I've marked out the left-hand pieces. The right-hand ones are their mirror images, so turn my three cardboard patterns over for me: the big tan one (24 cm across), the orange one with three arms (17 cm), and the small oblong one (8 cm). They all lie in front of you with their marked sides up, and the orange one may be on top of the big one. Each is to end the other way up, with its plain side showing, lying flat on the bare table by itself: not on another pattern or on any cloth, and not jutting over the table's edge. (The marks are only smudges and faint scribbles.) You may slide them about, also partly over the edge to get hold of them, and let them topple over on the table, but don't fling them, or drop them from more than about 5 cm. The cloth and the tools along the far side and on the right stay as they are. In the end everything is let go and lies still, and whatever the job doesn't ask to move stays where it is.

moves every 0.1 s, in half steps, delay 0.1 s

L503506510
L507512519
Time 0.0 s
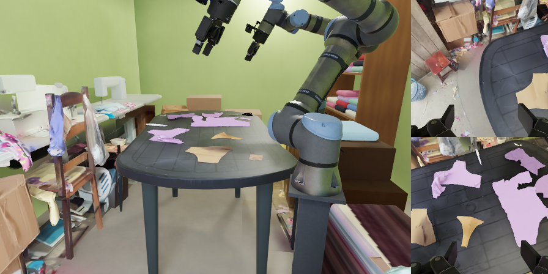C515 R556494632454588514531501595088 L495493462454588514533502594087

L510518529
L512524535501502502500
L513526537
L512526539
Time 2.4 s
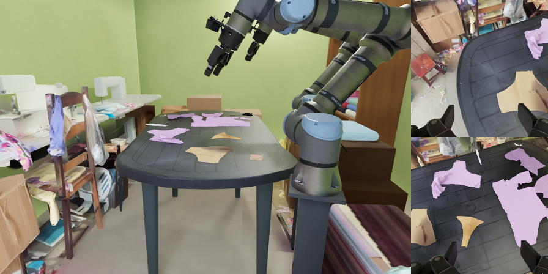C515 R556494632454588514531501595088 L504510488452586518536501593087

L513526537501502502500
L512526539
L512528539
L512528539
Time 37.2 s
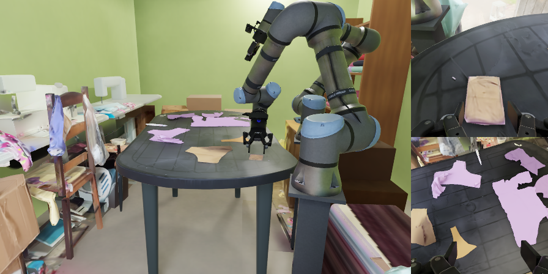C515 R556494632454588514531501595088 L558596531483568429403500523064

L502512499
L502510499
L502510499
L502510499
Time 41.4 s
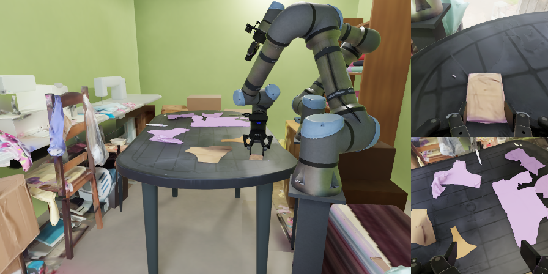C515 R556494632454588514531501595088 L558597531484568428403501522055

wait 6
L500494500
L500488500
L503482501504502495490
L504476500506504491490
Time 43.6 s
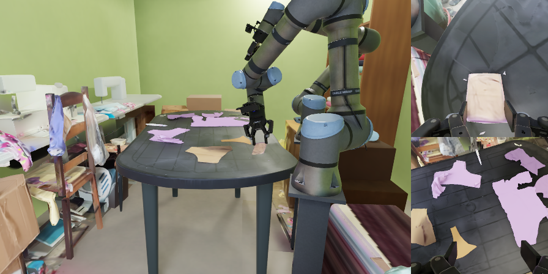C515 R556494632454588514531501595088 L563584531512592462421532553055

L521476496540526450490
L523478495540526450490
L523480495540526450490
L522482494540524450490
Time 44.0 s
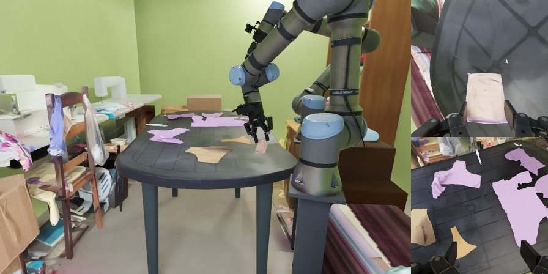C515 R556494632454588514531501595088 L565581531525593474434537565055

L522484494540524450490
L522486494539524448490
L522488494539524448490
L521490496539526448490
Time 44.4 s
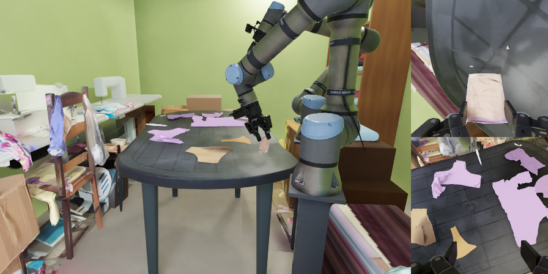C515 R556494632454588514531501595088 L567579530545588486451537579055

L521492496541526447490
L520496495541524447490
L519498496541524447490
L519500496540524450490
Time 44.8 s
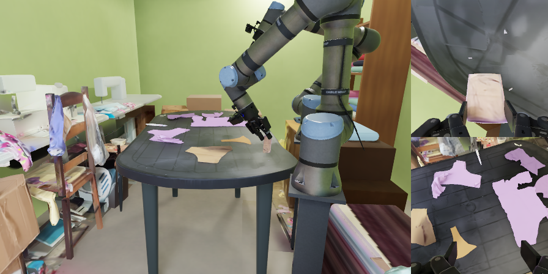C515 R556494632454588514531501595088 L570579530560580494466533588055

L517502497540524450490
L515506498540524450490
L512510497536522455490
L511512498532518460490
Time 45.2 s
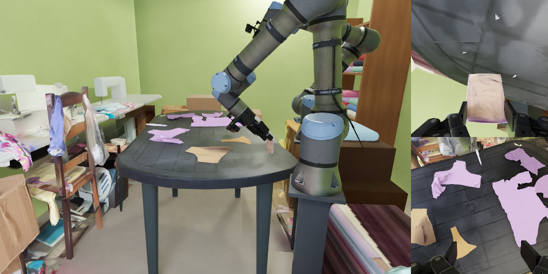C515 R556494632454588514531501595088 L572579529575566498482523596055

L508512498526516466490
L506512499522514470490
L504512500518510475490
L503512498515508482490
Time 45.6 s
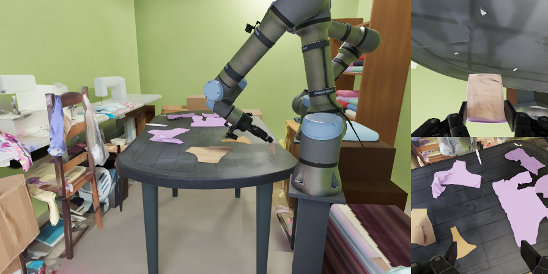C515 R556494632454588514531501595088 L573580529584555500492513599055

L502510499511506487490
L502510499507504489490
L502510499506504491490
L502510499506502491490
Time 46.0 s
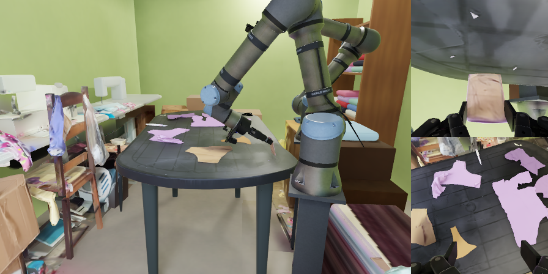C515 R556494632454588514531501595088 L573582529586551500495510599055

L502508499505502492490
L500506500503502493490
L500506500503502493490
L500508500
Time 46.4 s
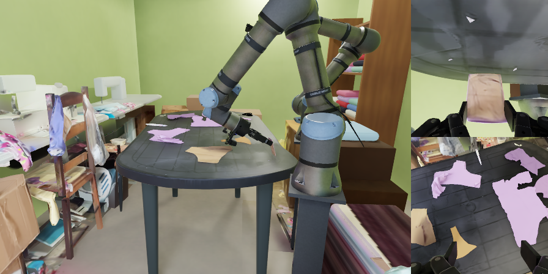C515 R556494632454588514531501595088 L573582529587549500496508600055

L502508499
L502508499502500496490
L502508499502500496490
L500508500503502493490
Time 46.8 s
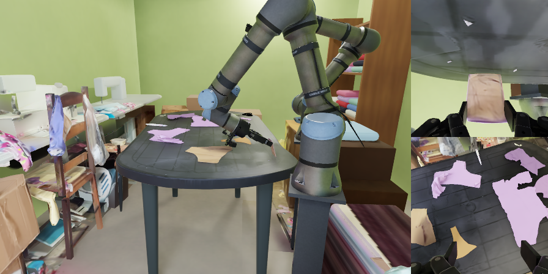C515 R556494632454588514531501595088 L573583529588547500497507600055

L502508499
L500506500
hold
hold
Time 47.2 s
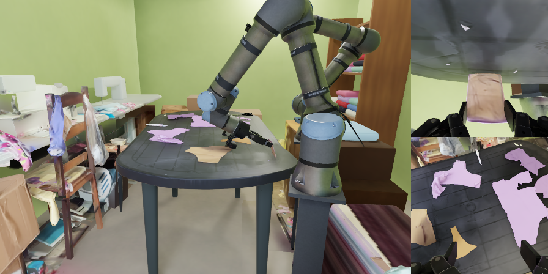C515 R556494632454588514531501595088 L573584529589546499498506600055

hold
L502500499500498500533
L502500499500498500533
L498492501500498500533
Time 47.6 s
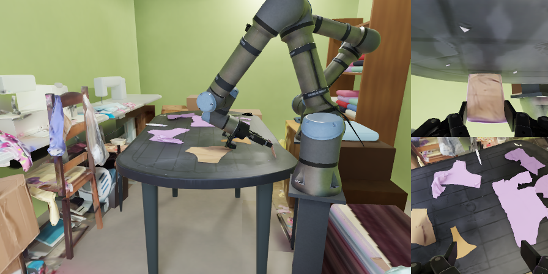C515 R556494632454588514531501595088 L573584529589545499498506600055

L498486501500500500533
L496474500500500500525
L494464501500500500511
L492456502
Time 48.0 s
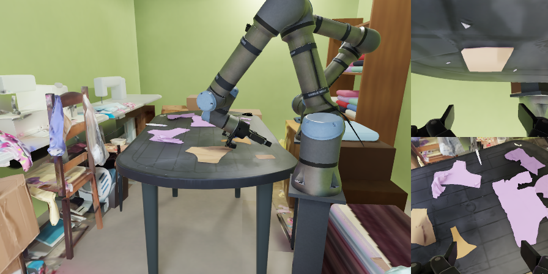C515 R556494632454588514531501595088 L573582529589545500497506600088

L491458501
L494456501505504504500
L496454500510508508500
L496454500514512512500
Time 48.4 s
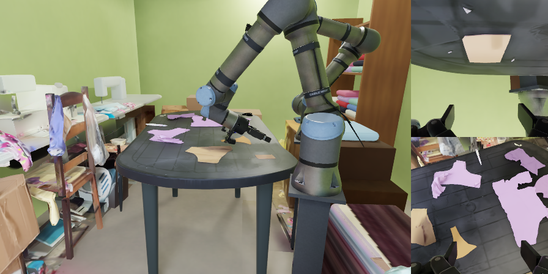C515 R556494632454588514531501595088 L572577529589546500498505600087

L497452499517514516500
L499454498517514516500
L499454498518514515500
L500454500518514515500
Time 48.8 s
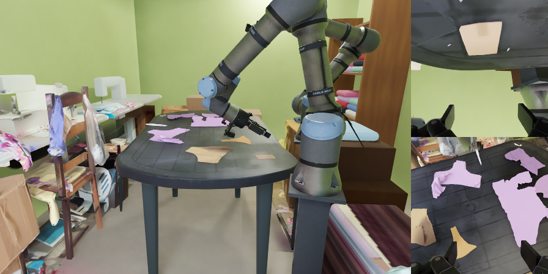C515 R556494632454588514531501595088 L572571529586551498504497600087

L500452500519516516500
L500452500519516516500
L500454500519514516500
L500454500519514516500
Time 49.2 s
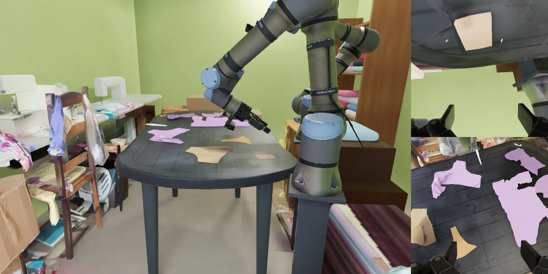C515 R556494632454588514531501595088 L572566529583556498509491599087

L498454501519514516500
L497452499519516516500
L497452499519516516500
L499454498518516515500
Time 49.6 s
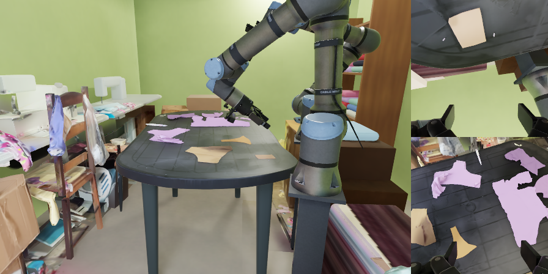C515 R556494632454588514531501595088 L571561529579562498516483597087

L500454500518514515500
L500454500518514515500
L500452500519514516500
L500452500519516516500
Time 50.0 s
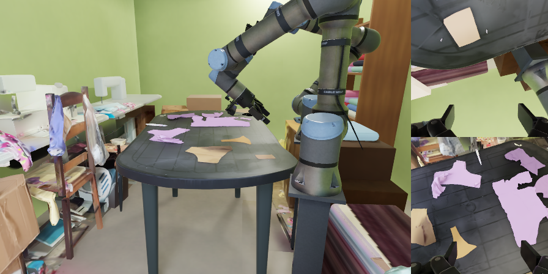C515 R556494632454588514531501595088 L571555529574567499523476594087

L500454500518514517500
L500454500518516517500
L498454501519516516500
L498452501519516516500
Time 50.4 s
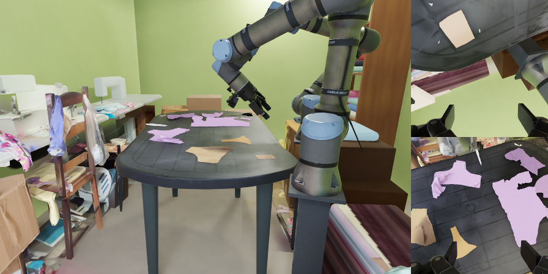C515 R556494632454588514531501595088 L571550529570571500530472591087

L497450499519516516500
L499454498518514515500
L499466498513510511500
L500476500510506508500
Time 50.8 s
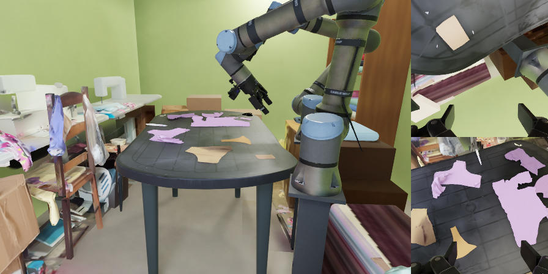C515 R556494632454588514531501595088 L571545529566576501537467587087

L500486500505504504500
L500492500
L500496500
hold
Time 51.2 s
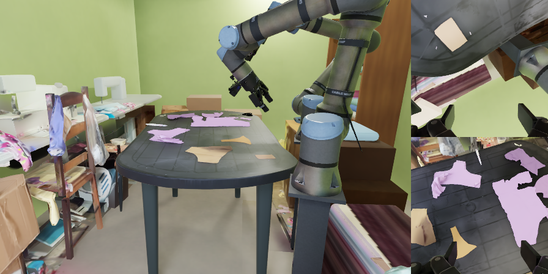C515 R556494632454588514531501595088 L571543529564576502538465586087

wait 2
L498502501
L492506502505502501500
L481516507510504501500
L468526510518506503500
L454538514525508503500
L442550516533510504500
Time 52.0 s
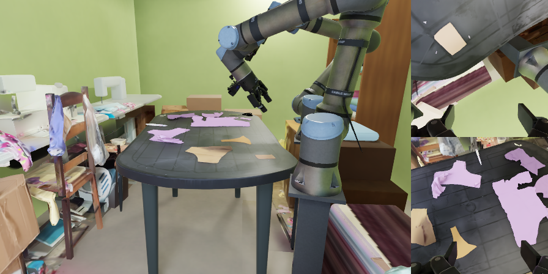C515 R556494632454588514531501595088 L568545530563577504541462583087

L430558516539514507500
L419568517545516508500
L408576514551518511500
L400582512556520515500
